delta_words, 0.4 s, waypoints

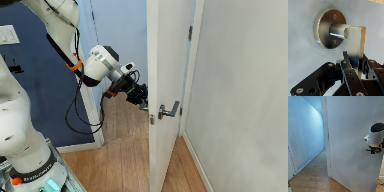R 0 483 642, 67 69 -28, -65 72 23, 22. Camera 1411, -2 56 83, 100 3 0

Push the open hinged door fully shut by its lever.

R left 137 up 7 away 97 tipaway 1 cw 13 tipright 1 close 22
